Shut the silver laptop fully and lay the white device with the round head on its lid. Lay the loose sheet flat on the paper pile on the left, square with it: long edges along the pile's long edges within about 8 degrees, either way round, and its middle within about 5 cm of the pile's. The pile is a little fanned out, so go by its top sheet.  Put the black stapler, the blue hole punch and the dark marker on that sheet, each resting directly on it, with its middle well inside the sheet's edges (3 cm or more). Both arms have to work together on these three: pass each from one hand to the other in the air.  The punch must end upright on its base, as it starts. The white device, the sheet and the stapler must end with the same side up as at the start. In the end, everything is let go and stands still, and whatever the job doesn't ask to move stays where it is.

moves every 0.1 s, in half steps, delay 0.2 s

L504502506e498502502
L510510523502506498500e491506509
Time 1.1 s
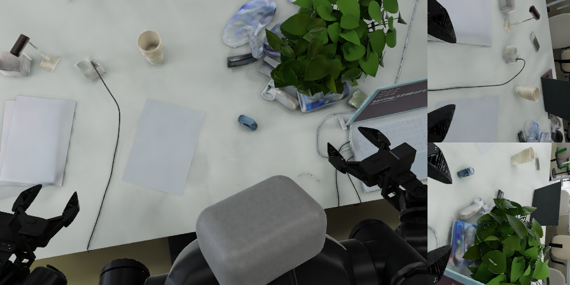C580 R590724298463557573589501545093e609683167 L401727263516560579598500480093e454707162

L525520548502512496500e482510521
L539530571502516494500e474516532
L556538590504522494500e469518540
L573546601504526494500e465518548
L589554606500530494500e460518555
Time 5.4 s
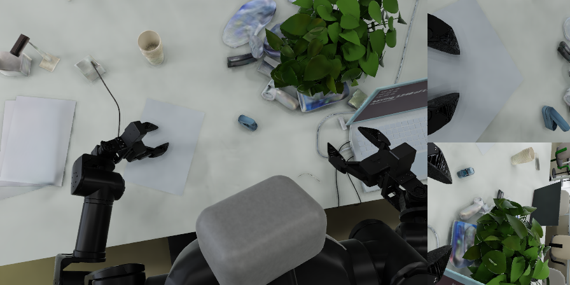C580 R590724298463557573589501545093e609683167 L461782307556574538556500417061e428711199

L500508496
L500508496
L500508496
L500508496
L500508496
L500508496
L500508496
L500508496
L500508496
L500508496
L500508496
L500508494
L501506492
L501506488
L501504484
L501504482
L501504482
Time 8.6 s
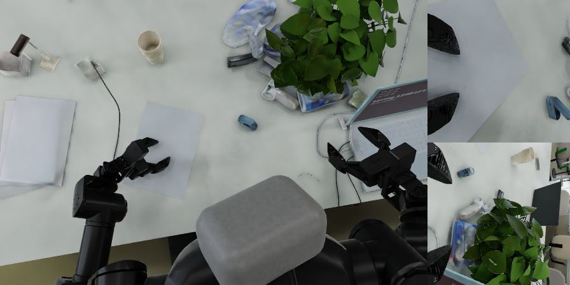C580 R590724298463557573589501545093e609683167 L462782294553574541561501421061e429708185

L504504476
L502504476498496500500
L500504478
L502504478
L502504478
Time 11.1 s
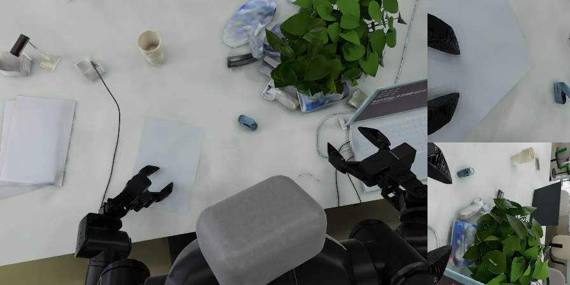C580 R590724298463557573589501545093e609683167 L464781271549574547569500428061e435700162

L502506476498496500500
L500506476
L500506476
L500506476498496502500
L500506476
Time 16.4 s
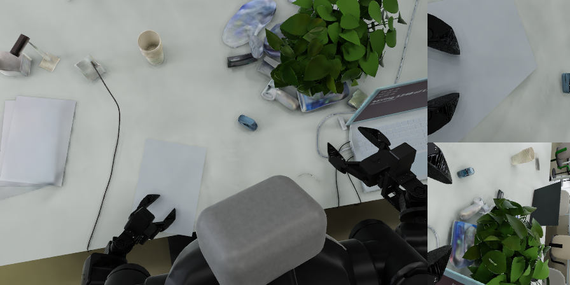C580 R590724298463557573589501545093e609683167 L466781250543574552576501435061e444685144

L501506482498496500500
L501506482
L501506480
L499506480
L499504482
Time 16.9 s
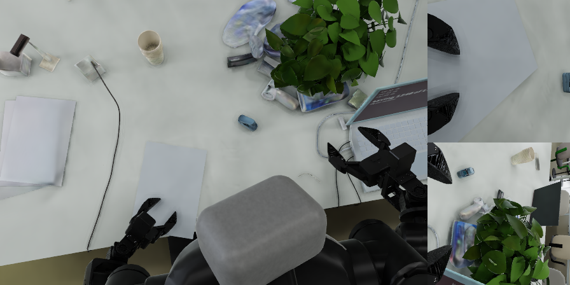C580 R590724298463557573589501545093e609683167 L466781247543573553577501436061e446683142

L499506482498498500500
L499506484
L501506482498496500500
L501506482
L501506480
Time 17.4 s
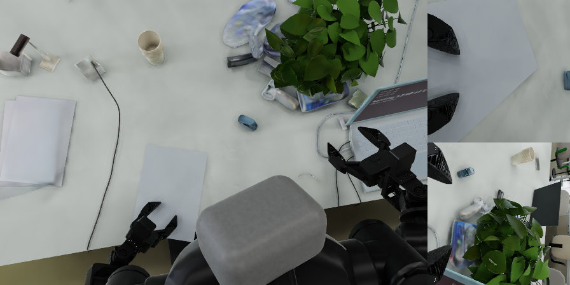C580 R590724298463557573589501545093e609683167 L467781244543573553578501437061e447681141

L499504480
L499504482498498502500
L499506482
L501506482
L501506482498498500500
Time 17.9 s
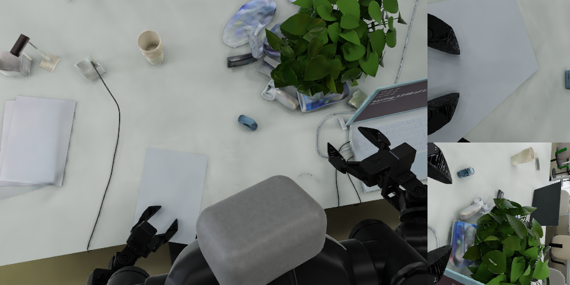C580 R590724298463557573589501545093e609683167 L467781241542573554579501438061e448679139

L501506486e490490497
L499506486e488490497
L501506484
L501506486
L499506486498498500500
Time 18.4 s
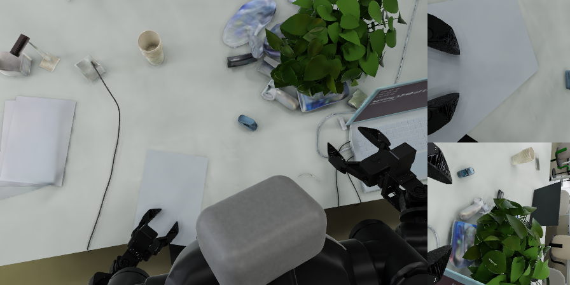C580 R590724298463557573589501545093e609683167 L467781239541573554579501439061e448677138

L499506486
L499506486
L499506486
L499506486
L499506486498498502500
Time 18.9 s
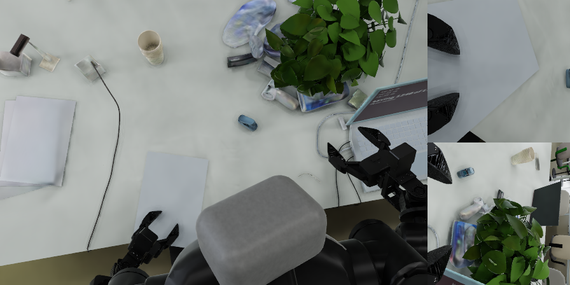C580 R590724298463557573589501545093e609683167 L468781237541573555580500440061e448676138

L499506488
L501506488e492492497
L501506486e490490499
L501506484496498500500
L501506484
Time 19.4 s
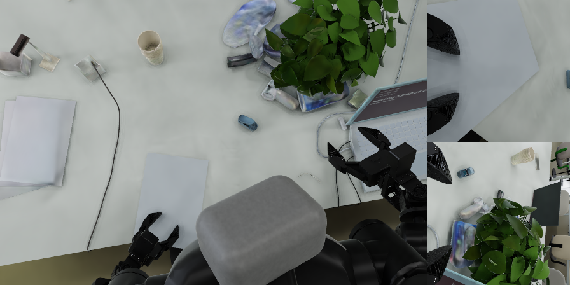C580 R590724298463557573589501545093e609683167 L468781236540573555580501441061e448674137

L501506484
L501506488
L499506492
L499506492
L499504492
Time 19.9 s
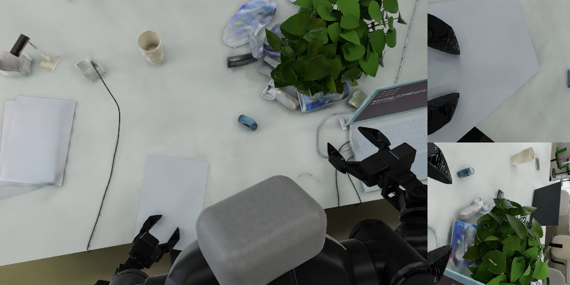C580 R590724298463557573589501545093e609683167 L468781234539574555581500441061e448673136

L498504494
L498506494
L498506494
L498504494
L498504496
L498504496
L498504496
L498504496
L498504496
L498500494
L501494492
L501488488502502504500
L501482490506502506500
L502478494513506513490
L504478494517508517490
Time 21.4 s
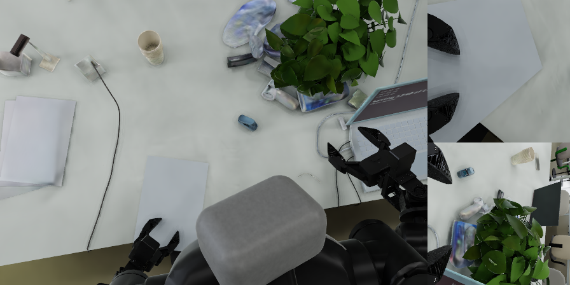C580 R590724298463557573589501545093e609683167 L468781231538575554581502441061e449670135

L509482489521510521484
L509484485522510524489
L511486481520510523490e496472494
L509488481520512523495e494476496
L513488481520514523500
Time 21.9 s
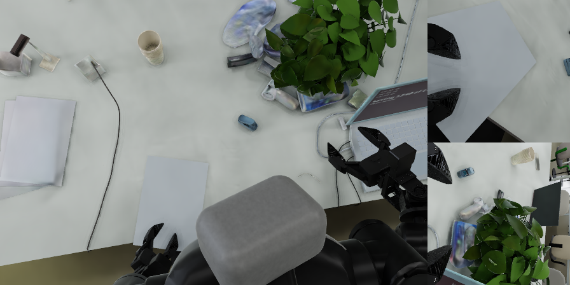C580 R590724298463557573589501545093e609683167 L467777228526572565572530437044e451663133

L511490481520512523500
L511490481522510524500
L509492481522510524500
L509492481521510521500e498496500
L509492483521510521500e494498502
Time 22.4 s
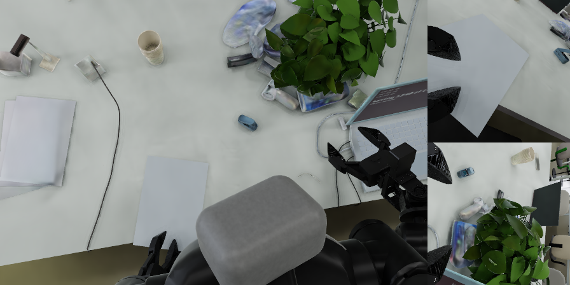C580 R590724298463557573589501545093e609683167 L469775223519564574556555438042e452660132

L511492481520512523500
L511494481520512523500
L507496482520510523500
L507496484522510526500
L507496484522510526500e500518504
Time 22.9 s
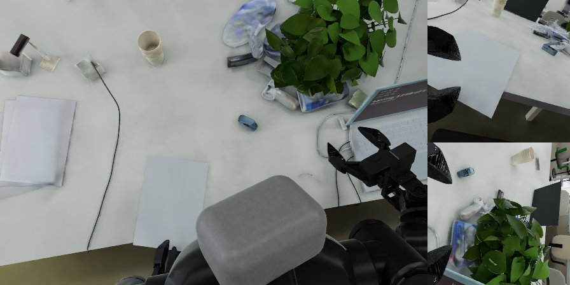C580 R590724298463557573589501545093e609683167 L470774217514554583534576445042e453660131

L507498482520510523500e496520506
L513502483519510519500
L511506485517508519500
L507510490515506515500
L505512492513506511500e493530510
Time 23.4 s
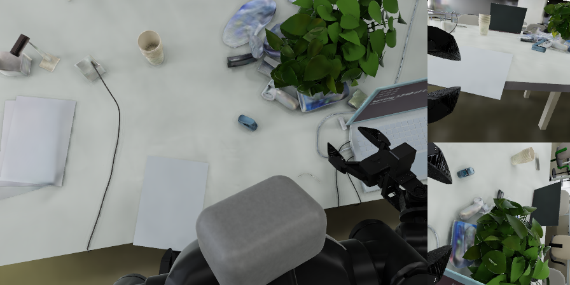C580 R590724298463557573589501545093e609683167 L471774212511539591509591460042e455665132

L504508498507504509500e485524509
L508508499506504504500
L508506497508504505500
L504510496506504504500
L504506500504500502500
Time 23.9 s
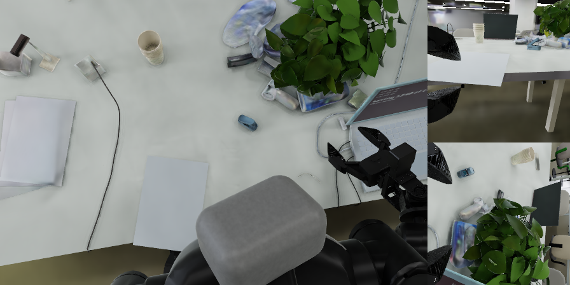C580 R590724298463557573589501545093e609683167 L472776209511534593499594466042e455670134

L502504502504500502500
L504504502e489514507
L502506502e485514507
L506504500504502500500
L504504500
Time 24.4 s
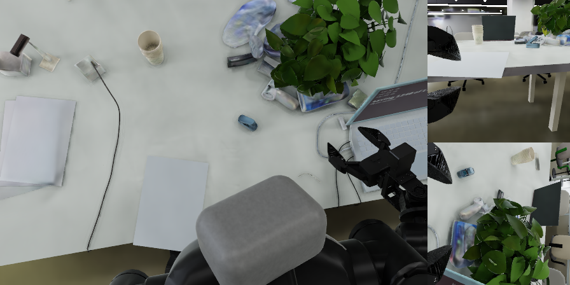C580 R590724298463557573589501545093e609683167 L472778208511533594497594467042e456673135

L504504502
L504504504
L504504504e489510507
L504504504e487512507
L506504504
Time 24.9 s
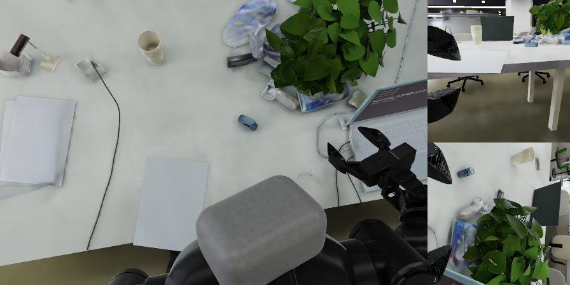C580 R590724298463557573589501545093e609683167 L472780207511532594496595468042e455675136

L504502504
L502504506
L502504506
L502504506
L502502506
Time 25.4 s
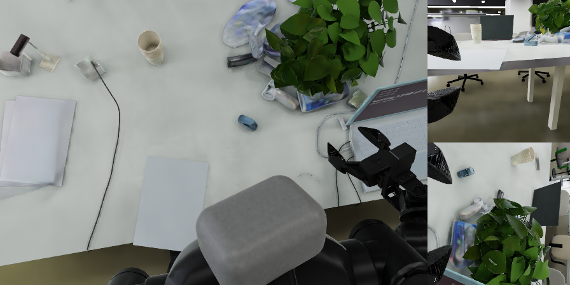C580 R590724298463557573589501545093e609683167 L472782206511532594495595468042e454676137

L502500506
L502498506
L502498506
L504498506
L504498506
L502498504
hold
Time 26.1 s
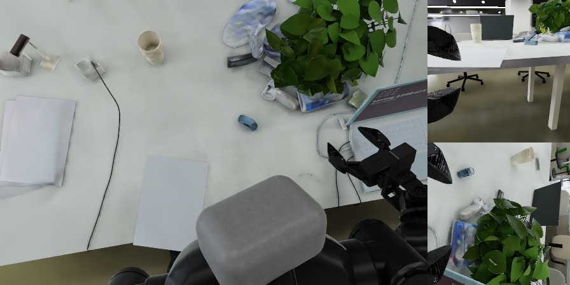C580 R590724298463557573589501545093e609683167 L472782206511532594496595469042e454677137

hold
L501498508
L501498514
L503500518
L503500520
L502500522
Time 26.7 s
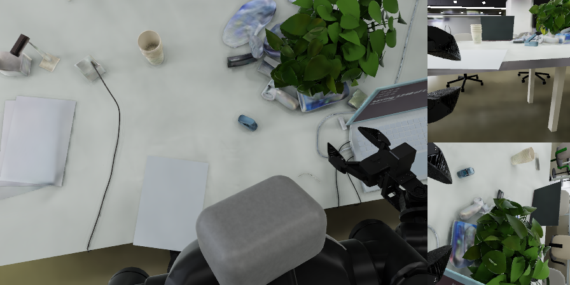C580 R590724298463557573589501545093e609683167 L473782209511531594497595469042e454678137

L502500522
L503500516
L503498514e486504505
L501500514e486504505
L503500516
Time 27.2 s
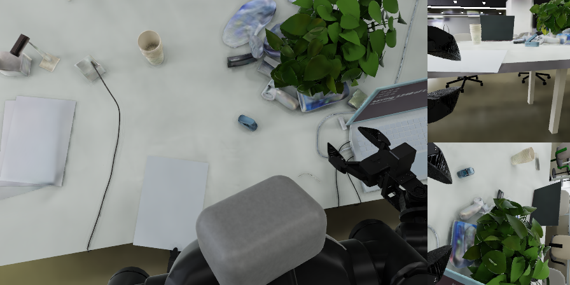C580 R590724298463557573589501545093e609683167 L473782213510531594497595469042e454678138

L501500510
L501500510
L501500510
L501498512
L501500510
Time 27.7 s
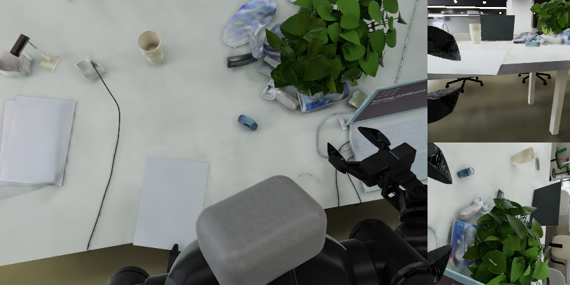C580 R590724298463557573589501545093e609683167 L473782216511531594497595469042e453679138

L501500508
L501500508
L501500508
L501500508
L499500508
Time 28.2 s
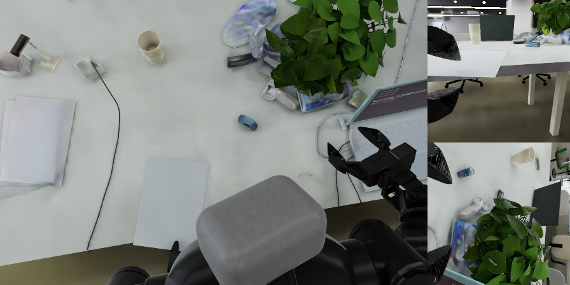C580 R590724298463557573589501545093e609683167 L474782218511531594497595469042e453679138

L499500508
L501500508
L501500508
L501500508
L499500508
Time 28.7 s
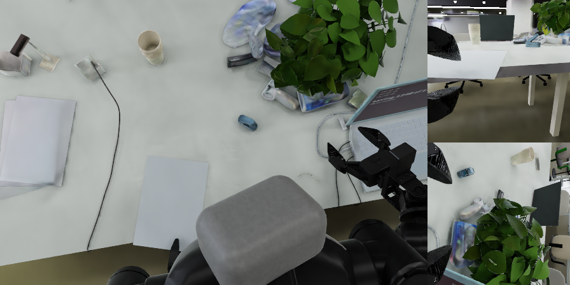C580 R590724298463557573589501545093e609683167 L474782220511531594497595469041e453680138

L499500508
L500500504
hold
hold
hold
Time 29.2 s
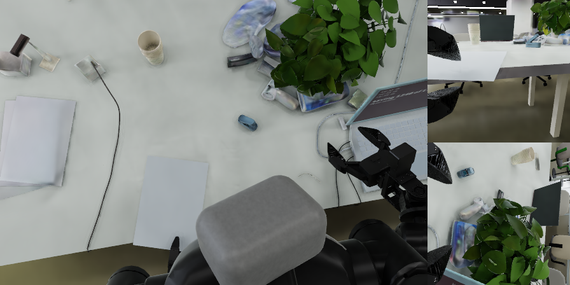C580 R590724298463557573589501545093e609683167 L474782221511531594497595469041e452680139

L500500500500502500493
L500500500500502500493
L500500500500500500494
hold
hold
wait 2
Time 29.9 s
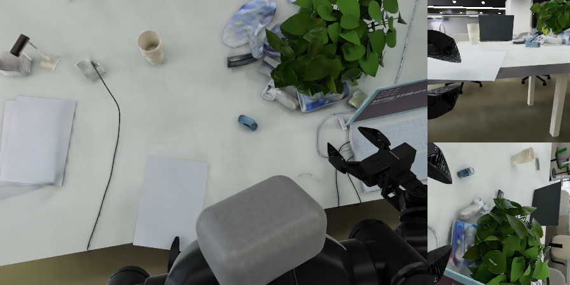C580 R590724298463557573589501545093e609683167 L474782221511531594496595469034e452680139

L500500500500500500488
L500498500500500500488
L500494500500500500483
L500490500500500500488
L500484498500500500488
L498478498500500502493
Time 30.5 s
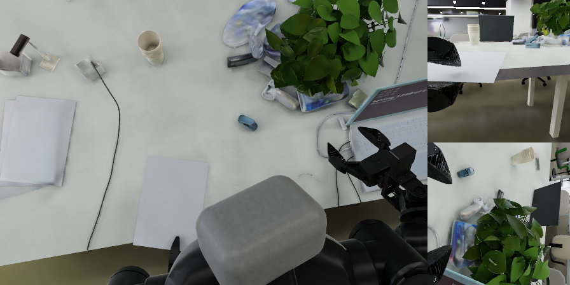C580 R590724298463557573589501545093e609683167 L474781221511531594497595469020e452680138

L496476498502502502494
L498476498
L496476500504500500500
L498476498504500498500
L498476498506500498500
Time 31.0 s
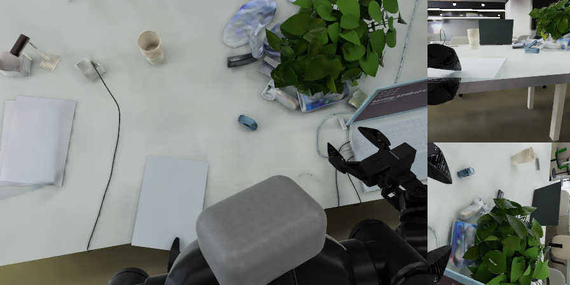C580 R590724298463557573589501545093e609683167 L475775221511529595496596471008e451676137

L498474498506500500500
L498476500506500500500
L498474500506500498500
L496476500508500499494
L494476500508500501494
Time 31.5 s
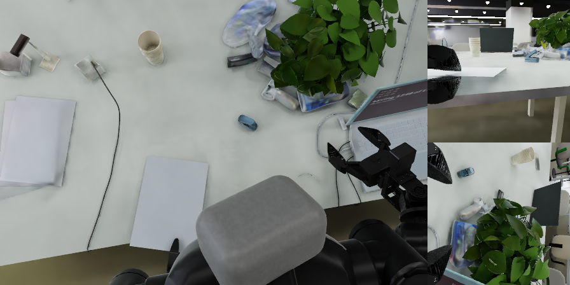C580 R590724298463557573589501545093e609683167 L475769222511524596497597476006e451673136

L492478503506500500500
L492478505508502499500
L491476507508502499500
L489478507508500501500
L489476507508500501500
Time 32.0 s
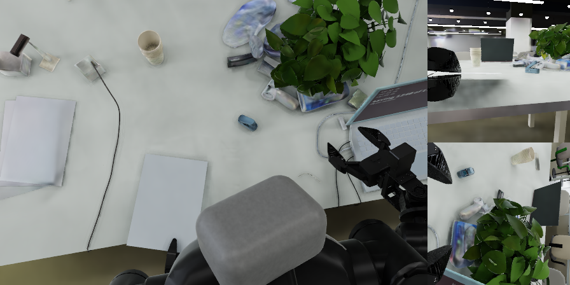C580 R590724298463557573589501545093e609683167 L474764223512518598498598482001e450672136

L489478507508500499500
L491478507508500499500
L491478507508500499500
L491478507508500499500
L490478505508500501500
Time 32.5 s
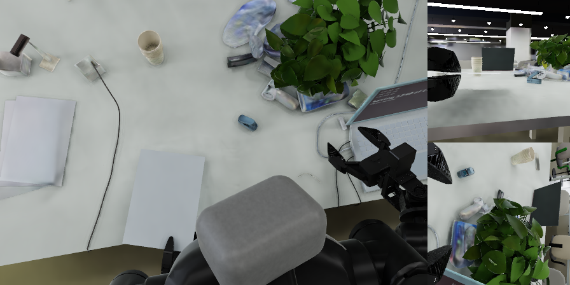C580 R590724298463557573589501545093e609683167 L472758225512510599499600490001e448671136

L492478505508500501500
L491478507508500499500e484498505
L491482507506500498500e482498505
L496484506504502500500
L498490502
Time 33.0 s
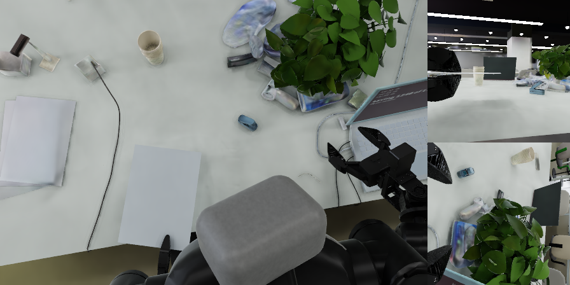C580 R590724298463557573589501545093e609683167 L469753227511503599500600497001e446671136

L498496500
hold
hold
L490502503e498502502
L469506514498498500500e498502502
L440510528496494500500e498502502
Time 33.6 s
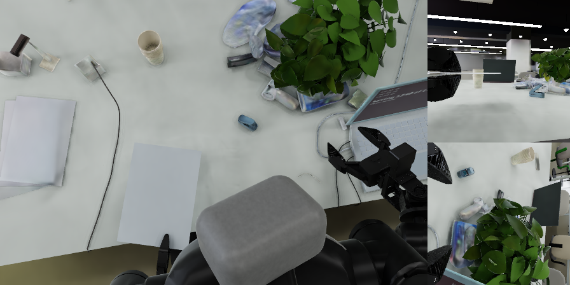C580 R590724298463557573589501545093e609683167 L469751227512502599500600498001e445670136

L413506542496492500500e498500502
L392500551496492500500e498500500
L378486556496492500500e498496500
L370470555496492502500e496494500
L372452553498494502500e496492498
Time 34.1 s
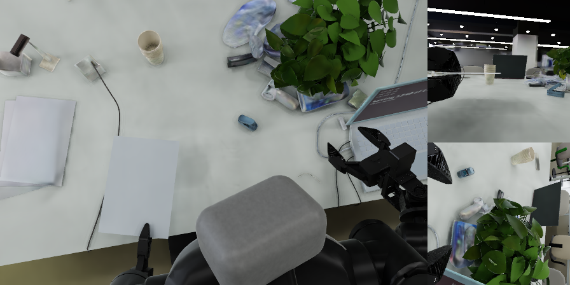C580 R590724298463557573589501545093e609683167 L451753236507507600503600493001e444670136

L382436548e498492498
L395424541502502504500e498490498
L412418532502504506500e498490496
L430420523502506506500e500488496
L451428517500506506500e500488496
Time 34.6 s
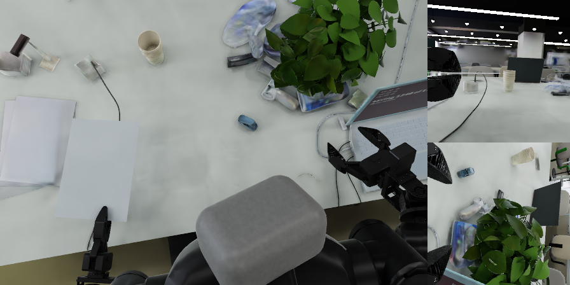C580 R590724298463557573589501545093e609683167 L424740248506509599503600491001e444668136

L463442509500504506500e500490496
L480462505e502494498
L492486501e500498500
hold
hold
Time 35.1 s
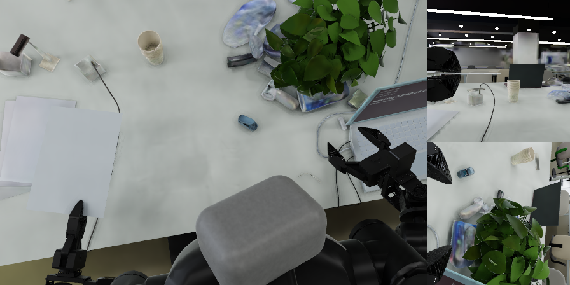C580 R590724298463557573589501545093e609683167 L415726251509509599499600491001e443666135

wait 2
L498504500e494502504
L492514501500502500500e489512507
L486528505e481526515
L477540512502502498500e474540524
L473552518502504496500e468552532
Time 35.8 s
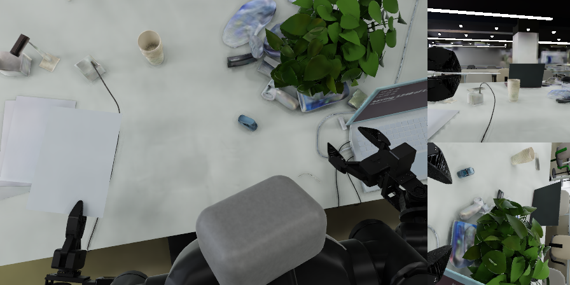C580 R590724298463557573589501545093e609683167 L413729251510509599499600491001e441669137

L466562522e463560542
L460568527500504496500e458562551
L458570533e454562561
L449568541500504498500e449560571
L445566544e448554579
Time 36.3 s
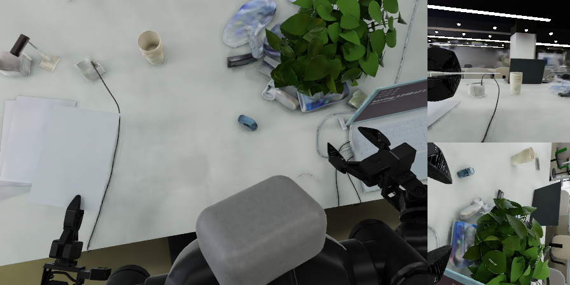C580 R590724298463557573589501545093e609683167 L406742256513508599502600492001e434680146

L434558548498504500500e446548584
L431550547496502502500e448538587
L421536547496500502500e448528587
L419528540494500502500e450518587
L413514538496498504500e452508585
